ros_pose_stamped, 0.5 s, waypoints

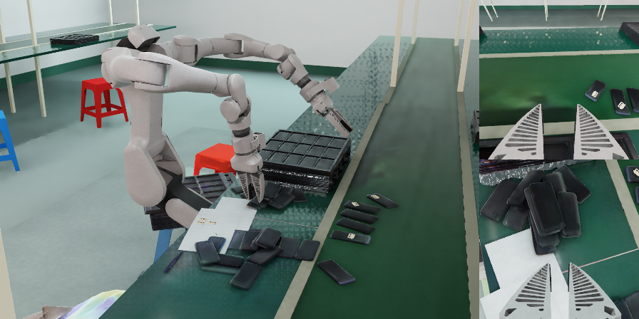R 447 -110 68, 13 19 -97, 96 -27 7, 33. L 675 336 194, 71 -4 -70, -6 -100 0, 60. Camera 953 -1671 799, -32 88 -34, 94 34 0
right_pose: {position: {x: 0.4468, y: -0.1104, z: 0.0678}, orientation: {x: -0.789, y: -0.604, z: -0.108, w: 0.038}}
right_gripper: {position: 0.0331}
left_pose: {position: {x: 0.6746, y: 0.3363, z: 0.1935}, orientation: {x: 0.923, y: -0.028, z: 0.385, w: 0.010}}
left_gripper: {position: 0.0600}

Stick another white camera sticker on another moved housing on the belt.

right_pose: {position: {x: 0.3815, y: -0.1534, z: 0.0566}, orientation: {x: -0.745, y: -0.664, z: -0.055, w: 0.019}}
right_gripper: {position: 0.0341}
left_pose: {position: {x: 0.6746, y: 0.3364, z: 0.1936}, orientation: {x: 0.922, y: -0.028, z: 0.385, w: 0.010}}
left_gripper: {position: 0.0602}
